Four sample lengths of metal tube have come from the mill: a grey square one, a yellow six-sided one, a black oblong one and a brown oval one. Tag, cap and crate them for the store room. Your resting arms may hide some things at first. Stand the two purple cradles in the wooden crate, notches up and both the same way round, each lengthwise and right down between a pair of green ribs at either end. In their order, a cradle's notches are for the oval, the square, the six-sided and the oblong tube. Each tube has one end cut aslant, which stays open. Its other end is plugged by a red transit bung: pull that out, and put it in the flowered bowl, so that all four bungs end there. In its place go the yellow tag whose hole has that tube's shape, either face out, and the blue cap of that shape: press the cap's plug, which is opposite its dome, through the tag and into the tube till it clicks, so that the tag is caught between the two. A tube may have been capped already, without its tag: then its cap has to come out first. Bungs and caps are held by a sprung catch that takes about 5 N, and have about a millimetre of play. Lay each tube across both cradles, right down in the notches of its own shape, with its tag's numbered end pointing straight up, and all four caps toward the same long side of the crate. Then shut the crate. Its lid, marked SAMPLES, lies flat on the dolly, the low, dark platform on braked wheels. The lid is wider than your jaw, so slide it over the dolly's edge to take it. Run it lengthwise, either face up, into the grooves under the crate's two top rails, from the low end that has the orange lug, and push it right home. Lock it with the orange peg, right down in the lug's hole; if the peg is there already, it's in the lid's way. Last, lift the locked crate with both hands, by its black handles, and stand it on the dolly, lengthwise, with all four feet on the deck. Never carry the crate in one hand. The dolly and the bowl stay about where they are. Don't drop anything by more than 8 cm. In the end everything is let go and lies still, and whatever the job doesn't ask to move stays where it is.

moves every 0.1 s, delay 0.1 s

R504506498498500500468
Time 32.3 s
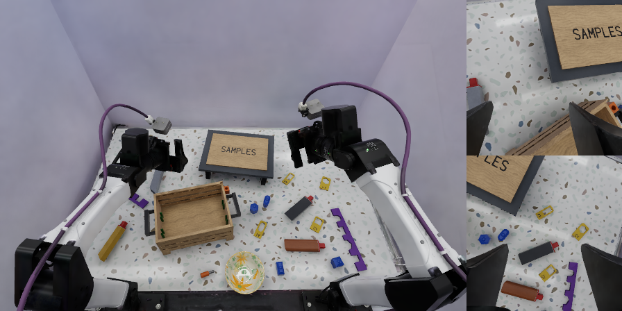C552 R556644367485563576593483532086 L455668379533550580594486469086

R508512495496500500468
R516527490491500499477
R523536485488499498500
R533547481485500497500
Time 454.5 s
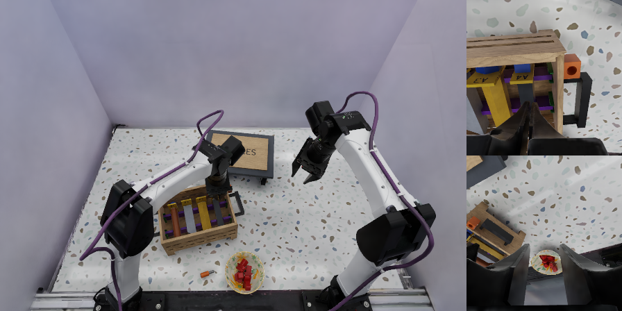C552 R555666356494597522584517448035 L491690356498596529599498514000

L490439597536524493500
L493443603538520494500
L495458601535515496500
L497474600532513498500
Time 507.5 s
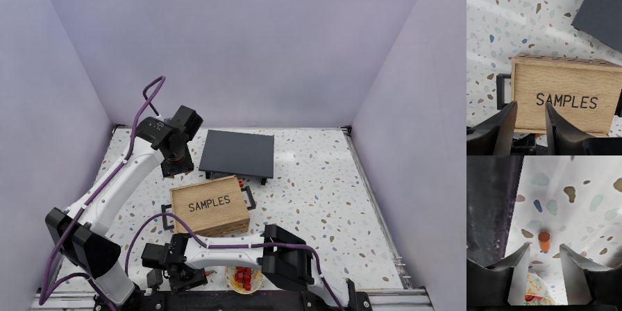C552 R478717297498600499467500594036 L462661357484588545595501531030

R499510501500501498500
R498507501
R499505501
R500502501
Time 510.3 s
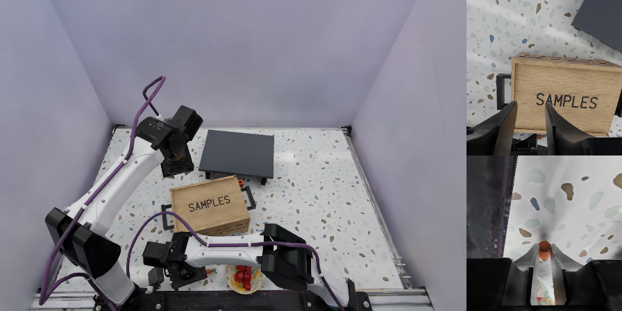C552 R480715298497600500469499595013 L462661357484588545595501531030

R524430530507522520490
R530433536508527520490
R537437544509530523490
R538439551509531526490
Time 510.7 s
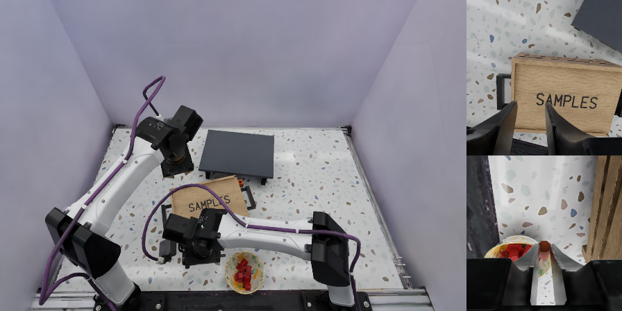C552 R488695307481598507491491599013 L462661357484588545595501531030

R534443557508527534490
R527445562508522541490
R512441570511512553490
R496435574516503562490
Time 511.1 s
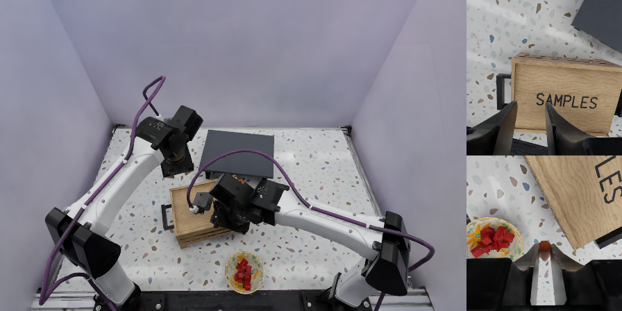C552 R503679326459588523526487596013 L462661357484588545595501531030

R491440577522499560490
R492445577527497554490
R491454568527497546490
R490459559526498541490
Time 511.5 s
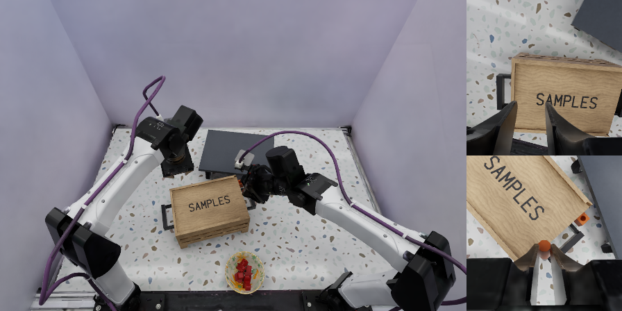C552 R511671350428556541545493589013 L462661357484588545595501531030

R486470546522498536490
R485484537517498531490
R488500528511498524490
R491508522508498519490
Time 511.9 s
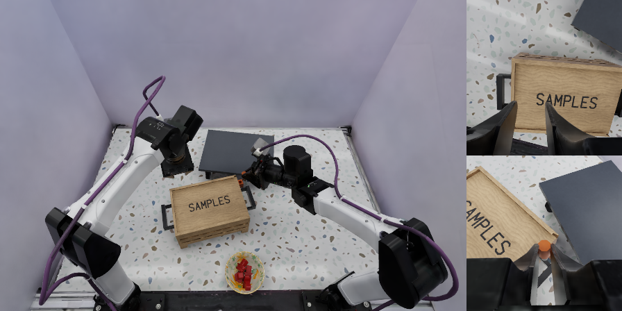C552 R510672365418530549551497586013 L462661357484588545595501531030

R494509515506498514490
R496510511505499511490
R496503505505498508490
R496498501505498506490
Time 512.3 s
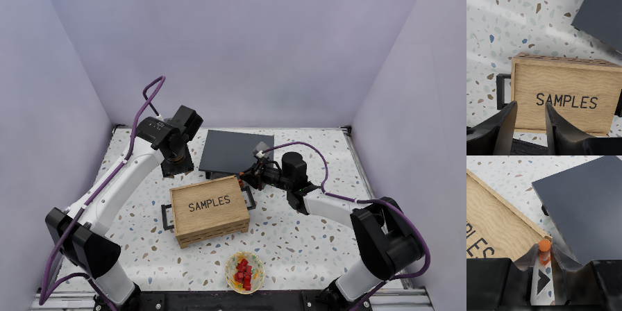C552 R509681371416523550552504585013 L462661357484588545595501531030

R496491499506498505490
R497490498506498504490
R498491497505498503490
R498493496505498503490
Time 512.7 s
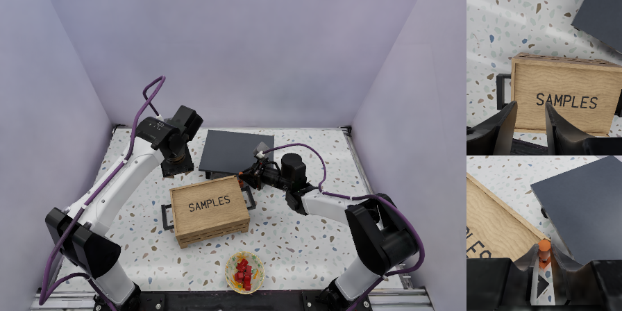C552 R509682372416521550552504585013 L462661357484588545595501531030

R498494496504498503490
R498494496504498502490
R498493497504498502490
R498492499504498502490
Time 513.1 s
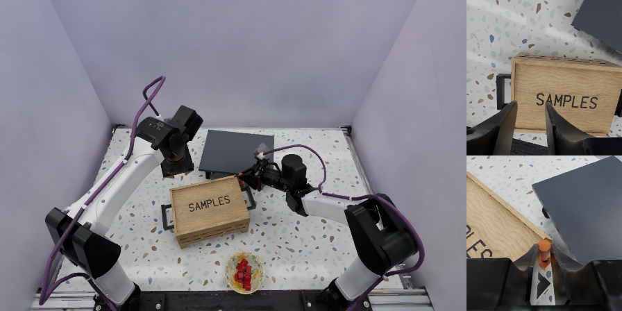C552 R508682371415520550551504586013 L462661357484588545595501531030

R499493500503499501490
R500495500
R500498500
hold
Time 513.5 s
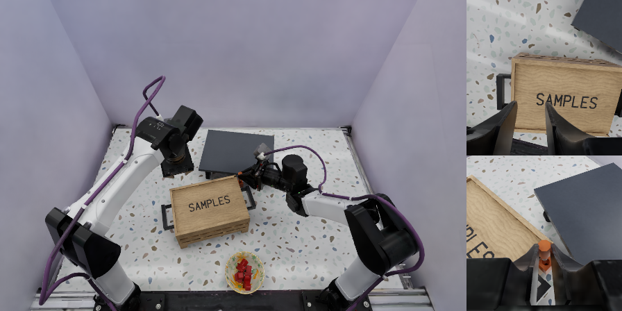C552 R508680371415517549550503586013 L462661357484588545595501531030

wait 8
R501500501
R502502501
R502503501
R501503501
R501503501
R501503501
R501503501
R501503501
R501503501
R501503500
R500503500
R500503500
R500502499
